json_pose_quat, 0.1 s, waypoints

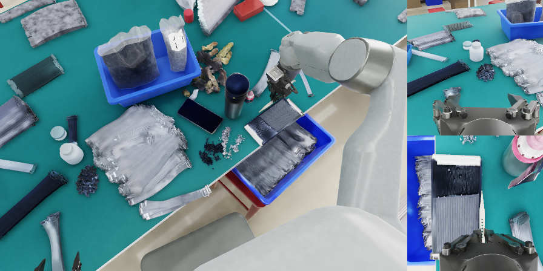R 529 -484 47, 1 0 -100, 97 26 1, 8. L 298 336 180, 78 -21 -58, -24 -97 2, 89. Camera 116 1 1051, 36 -17 -92, -42 -91 0
{"right": {"position": [0.529, -0.484, 0.047], "rotation": [0.005, 0.609, 0.793, 0.001], "gripper": 0.008}, "left": {"position": [0.298, 0.336, 0.180], "rotation": [0.064, 0.884, -0.102, 0.451], "gripper": 0.089}}

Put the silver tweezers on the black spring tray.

{"right": {"position": [0.476, -0.477, 0.051], "rotation": [-0.001, 0.606, 0.795, -0.001], "gripper": 0.000}}
